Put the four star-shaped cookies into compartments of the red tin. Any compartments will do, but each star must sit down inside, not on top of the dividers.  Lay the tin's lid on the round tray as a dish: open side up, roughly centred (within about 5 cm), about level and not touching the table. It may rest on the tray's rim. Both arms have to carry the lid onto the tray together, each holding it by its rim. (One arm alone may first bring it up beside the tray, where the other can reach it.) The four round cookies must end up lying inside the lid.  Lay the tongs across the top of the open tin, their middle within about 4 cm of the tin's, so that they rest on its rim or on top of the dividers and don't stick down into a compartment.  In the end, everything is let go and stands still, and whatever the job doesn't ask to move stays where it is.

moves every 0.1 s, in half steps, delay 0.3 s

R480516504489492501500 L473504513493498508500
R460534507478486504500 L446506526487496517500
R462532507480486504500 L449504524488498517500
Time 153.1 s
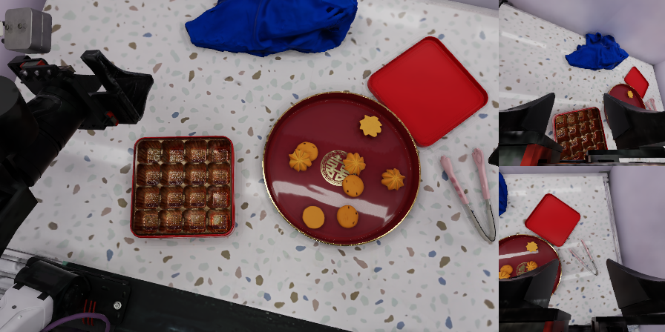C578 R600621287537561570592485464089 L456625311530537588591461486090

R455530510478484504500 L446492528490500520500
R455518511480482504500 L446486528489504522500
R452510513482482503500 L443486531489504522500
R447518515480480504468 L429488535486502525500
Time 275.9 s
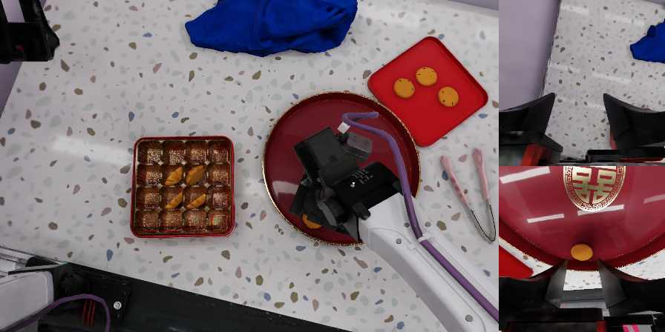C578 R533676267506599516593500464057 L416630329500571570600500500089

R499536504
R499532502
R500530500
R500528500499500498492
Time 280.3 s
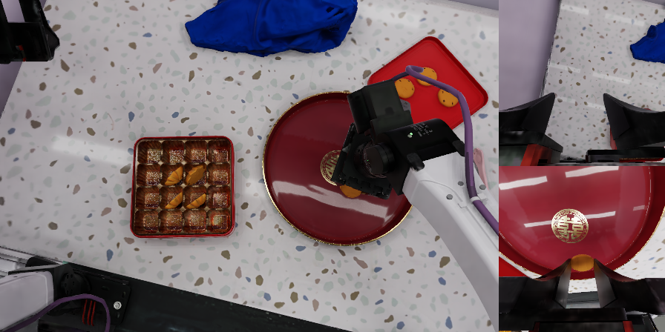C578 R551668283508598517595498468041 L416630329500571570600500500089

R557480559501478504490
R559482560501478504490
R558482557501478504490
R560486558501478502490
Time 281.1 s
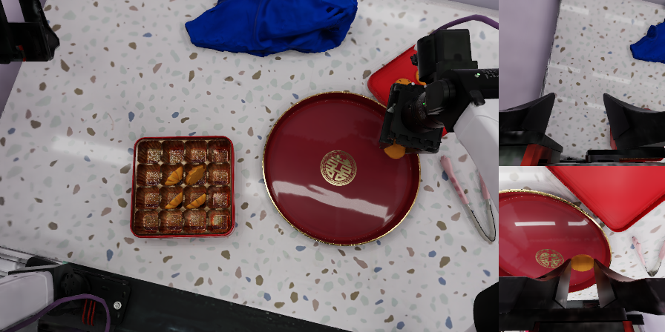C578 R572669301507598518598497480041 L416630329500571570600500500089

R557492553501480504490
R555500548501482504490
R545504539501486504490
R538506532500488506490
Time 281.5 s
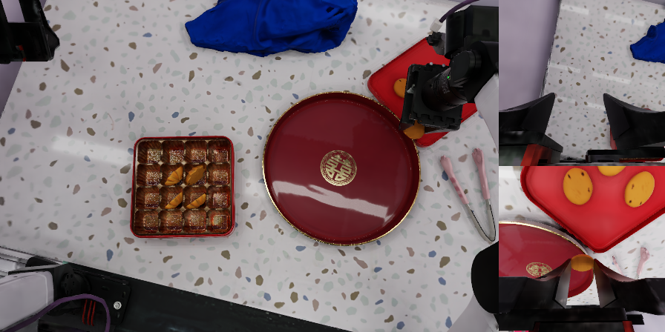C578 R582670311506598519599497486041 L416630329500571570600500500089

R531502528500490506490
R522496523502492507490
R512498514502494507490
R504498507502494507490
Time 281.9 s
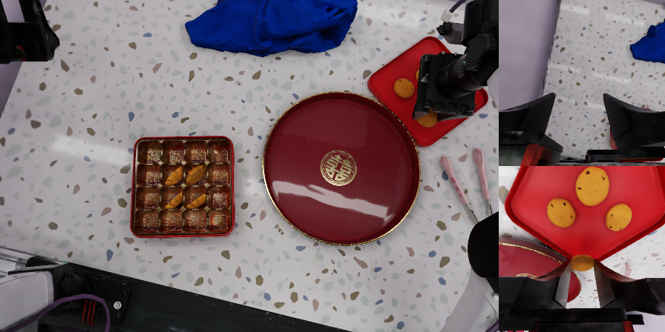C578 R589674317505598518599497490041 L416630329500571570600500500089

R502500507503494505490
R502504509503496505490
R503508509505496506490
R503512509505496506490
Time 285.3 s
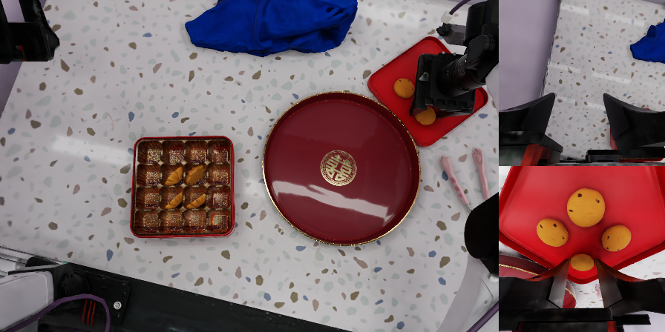C578 R591681320502598519600500490051 L416630329500571570600500500089

R500444492509516492500
R505456476512528489500
R509452476521536485500
R517450484530542484476
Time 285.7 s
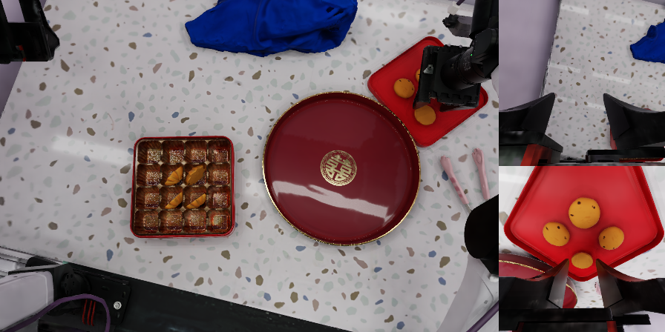C578 R591677322503598522599500487051 L416630329500571570600500500089

R525450495537544480476
R527462500537546480484
R530472498537548480500
R528476498537548480500
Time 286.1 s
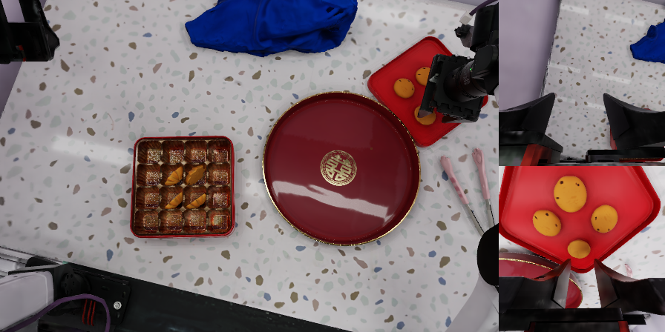C578 R592673316513596527595495470028 L416630329500571570600500500089

R530476497538548478500
R531472495538550478500
R533470495540550477500
R533472495538548478500
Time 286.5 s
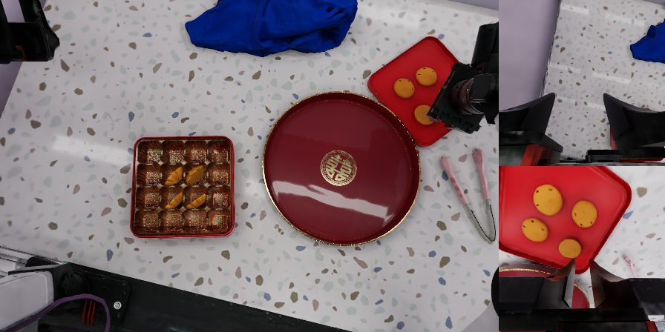C578 R596674313528590534586493449027 L416630329500571570600500500089

R531474495535544479500
R528474496530538482500
R524480497526532483500
R521484494524530484500
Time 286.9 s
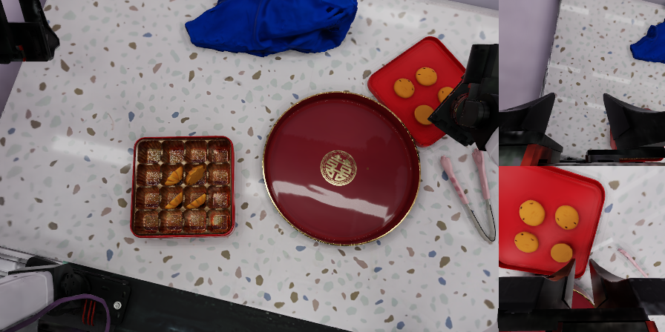C578 R599673311543582538572494431027 L416630329500571570600500500089

R519490493521528485500
R515488492519522487500
R512484493514516489500
R510478495511510491500
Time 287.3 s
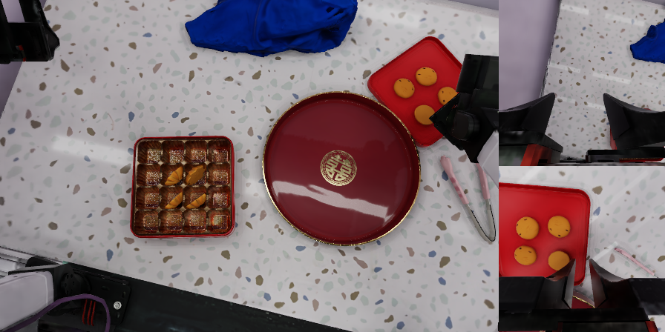C578 R601674310552576538562497422027 L416630329500571570600500500089

R507476496509506492500
R508478494507504492500
R507480492504502493500
R504484493502502492500
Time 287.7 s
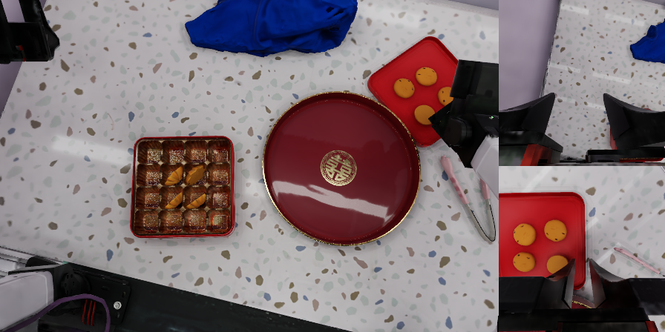C578 R602675311555574539558499418027 L416630329500571570600500500089

R503490497
hold
R501504496
R501506496
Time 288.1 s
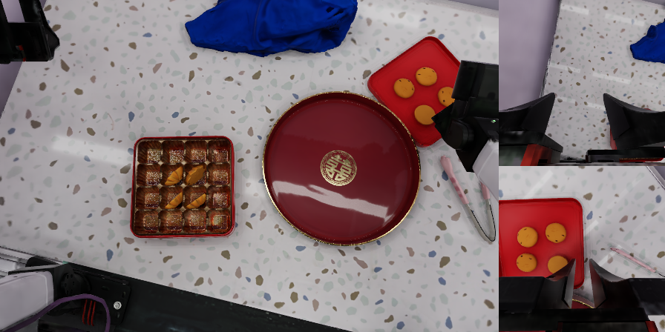C578 R602672310558571540557500418027 L416630329500571570600500500089

R501504498
R501504498
R501504498
R501504498
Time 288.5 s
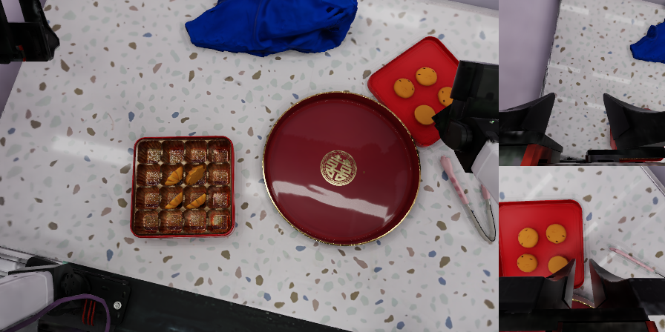C578 R602672310559570540557499418027 L416630329500571570600500500089

R501504498
R501504498
R501504498
R501504498
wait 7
R509508505499498502500
R520512510499496502500
R517520512
R513530512
R502542513
R495550511
R495548511
R495540511
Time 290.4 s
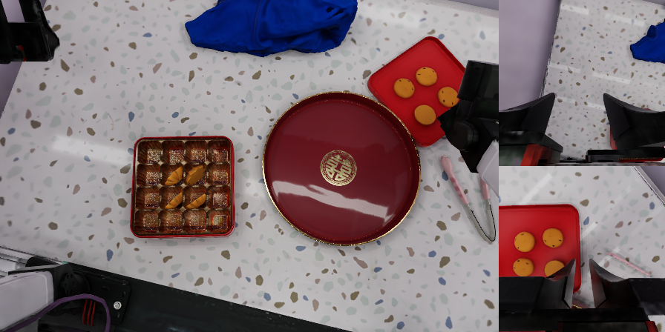C578 R605673310559570540557498418027 L416630329500571570600500500089

R496530513
R496524513
R496520513
R495518511
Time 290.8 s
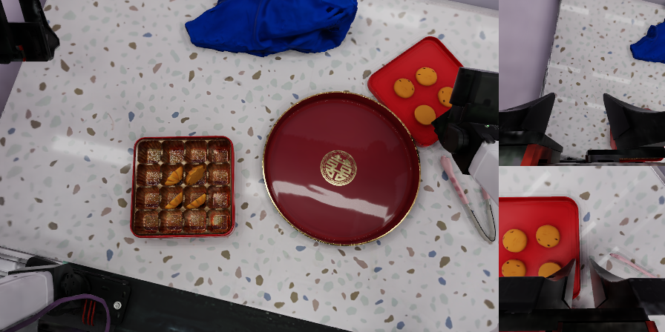C578 R605678310559571539557497418027 L416630329500571570600500500089

R495518509501498502489
R496516507501498504489
R496518507501498504492
R496516505
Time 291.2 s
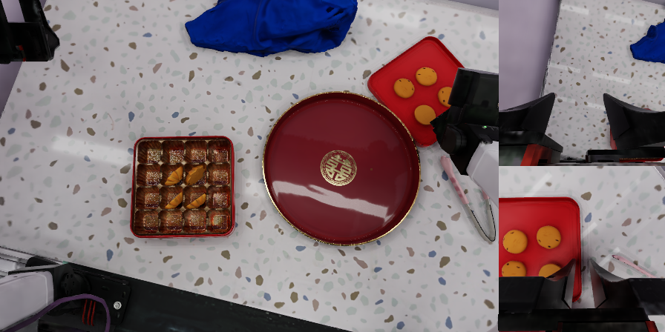C578 R605679310559570540558498418025 L416630329500571570600500500089

R497510503
R498510499
R497510497498498501483
R497510495496498501483
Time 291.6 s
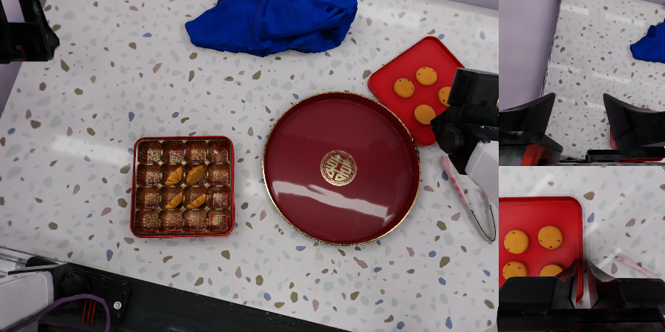C578 R605680312558570541558500419017 L416630329500571570600500500089

R498510491496500501490
R498510491
R498510491
R498510491
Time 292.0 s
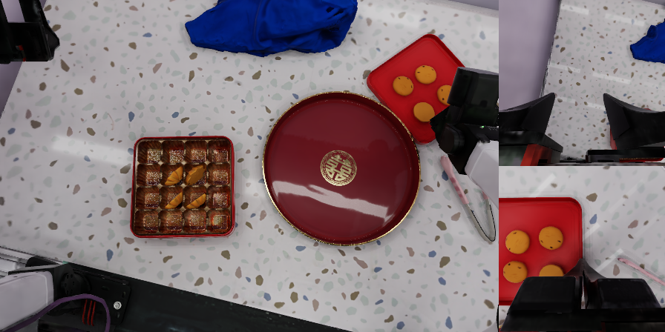C578 R605680312558570542559501419001 L416630329500571570600500500089

R498498491
R498486491
R498468491
R498450491
R498428493
R499406496
R501408498
R504416501
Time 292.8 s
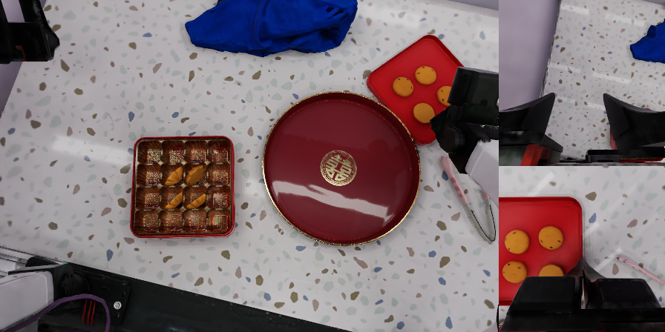C578 R604679312557571540558499419002 L416630329500571570600500500089

R504424507509500497498
R504428514512500495498
R504428516512500495498
R504428514512500495498
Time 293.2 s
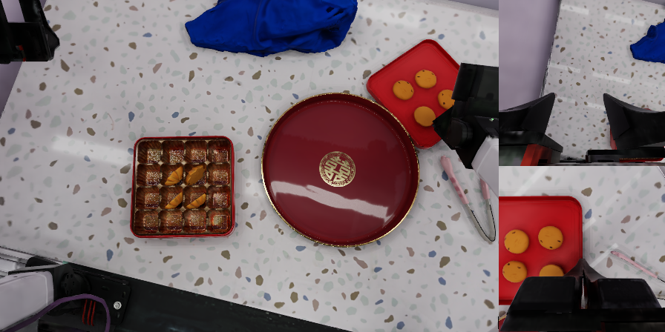C578 R604677309556574537558496419002 L416630329500571570600500500089

R506432516514500496498
R506440521516500496498
R505452525518502497498
R504472522513502498498
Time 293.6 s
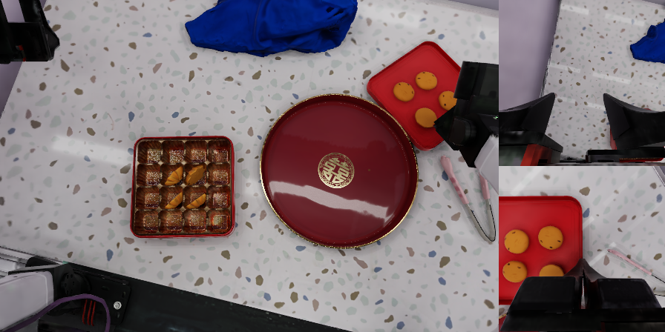C578 R604674308556575535559494420002 L416630329500571570600500500089

R504492516509502498498
R503502511505502497498
R503502511
R503504509
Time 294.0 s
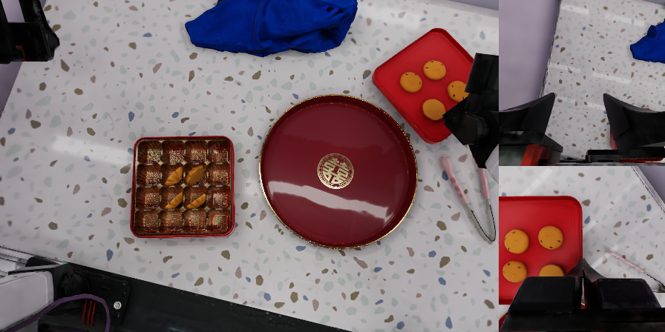C578 R604668310557573539559497420002 L416630329500571570600500500089

R505504506
R505506504
R502508499
R501510498
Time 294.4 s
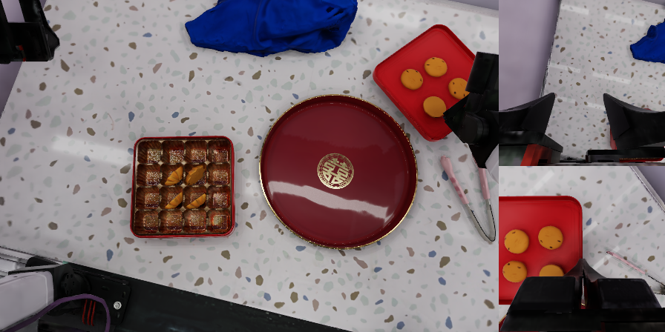C578 R604667311557571541559499420002 L416630329500571570600500500089

R501510496
R501510496
R501510496
R499510498
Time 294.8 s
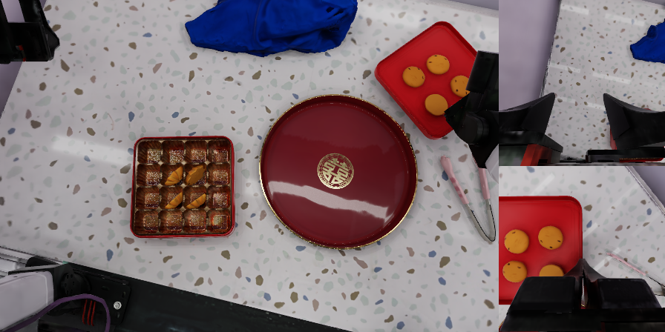C578 R605667312558570541559499419002 L416630329500571570600500500089

R499510498
R499508498
R499504498
hold
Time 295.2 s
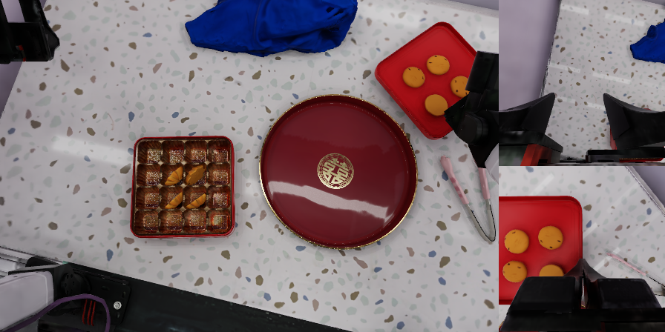C578 R605668311558571541559499419002 L416630329500571570600500500089

hold
R498478499
R496454501
R486426504499498502498
R476404510
R474410505500496500498
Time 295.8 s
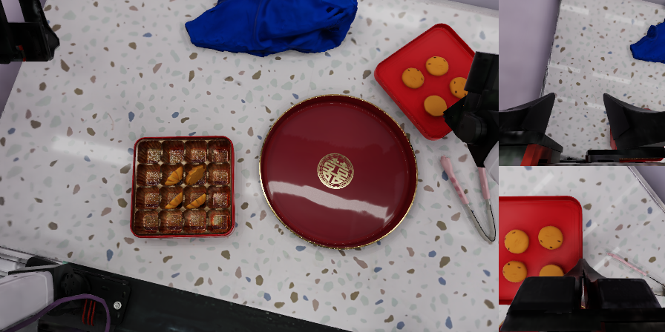C578 R605667311558571540558498419002 L416630329500571570600500500089

R453420505498490501498
R438430504496484501498
R440436505496484501498
R429446514498484499498
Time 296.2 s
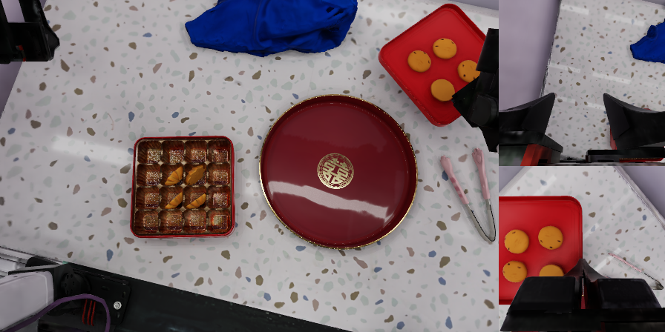C578 R602657316557570542559500420002 L416630329500571570600500500089

R424460517496482501498
R429476514494484500498
R424490517494484500498
R421502518492484500498
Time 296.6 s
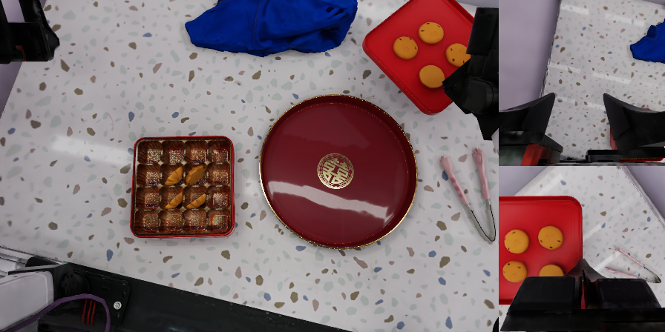C578 R593648319554570548566501425002 L416630329500571570600500500089

R431504515492486500498
R423498519494486500498
R420496518496486499498
R429492514498486499498
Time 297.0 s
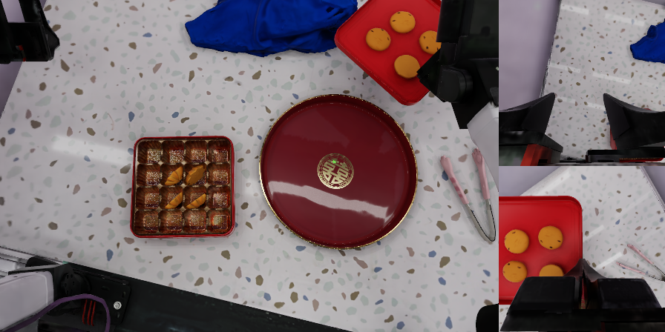C578 R581647324549570551572500431002 L416630329500571570600500500089

R422496510496484499498
R418496509496484499498
R429496508496486499498
R421498506496486499498 L522502503498506501460
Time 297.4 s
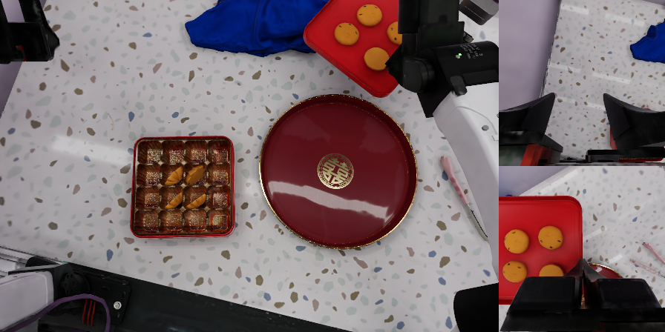C578 R569647328545570555577500437002 L416630329500571570600500500089

R419500499496484499498 L546504506493510502460
R428498497496486499498 L552506507491512502460
R423502492496486499498 L570510511487514502473
R420502488496484499498 L574512512485514502477
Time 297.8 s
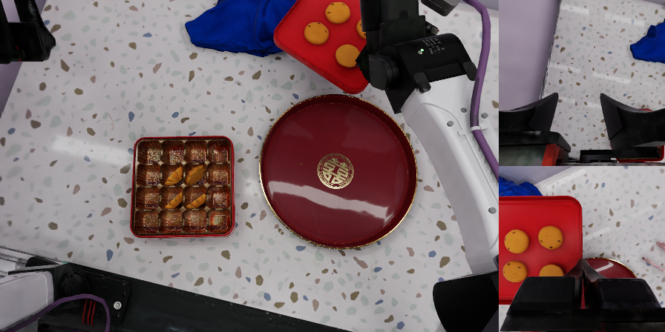C578 R557647330540570558582500443002 L418630329501572570600500499051

R429504487496486499498 L567510508485512502490
R424508481496486499498 L574512505483514501500
R421510478497486497498 L574514503482514503500
R431508479499486498498 L567512506484512504500
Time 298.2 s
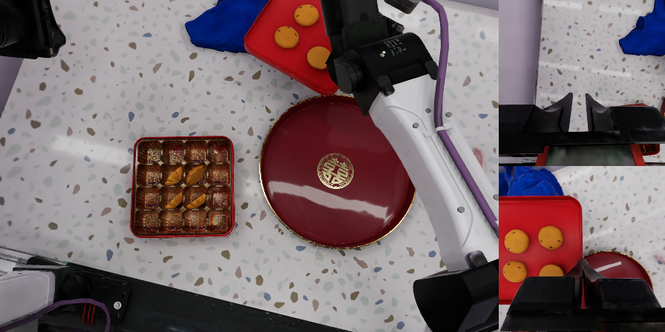C578 R544648330535571561587500450002 L430631331507575565599501488024

R426510476499486498498 L574518503482514503500
R425512473498484499498 L575520502480512504500
R436514477498488499498 L566516503482510503500
R433520472498490499498 L573520501482512505500
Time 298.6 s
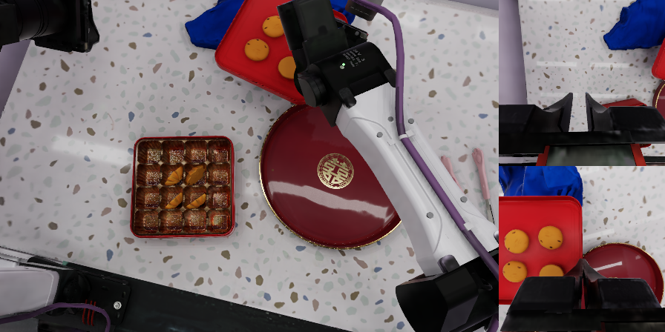C578 R533649327531571563590499457002 L442633333512579560598501478024

R433526467 L573524499480514504500
R442526470 L565520501482512505500
R452524471 L565526499482512503500
R466520475 L556528494484508504500
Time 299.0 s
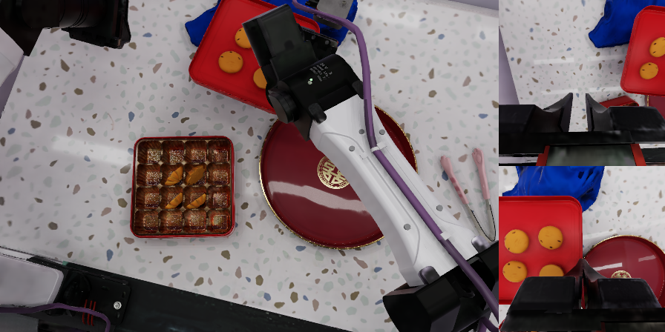C578 R522650324526571565593500463002 L454635335516583553596501470024

R479514479 L550526494486506504500
R487510481 L545524497489506503500
R492508485 L530516497491502503500
R496506486 L516520496493500502500
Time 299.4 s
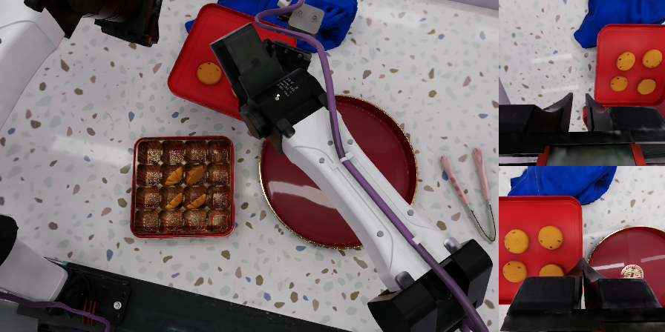C578 R515653321525571566593501463002 L464639336518587547593500464024

R500504487 L509520497495498503500
R501502490 L507524496
R501500490 L507528496
R501500490 L509534497
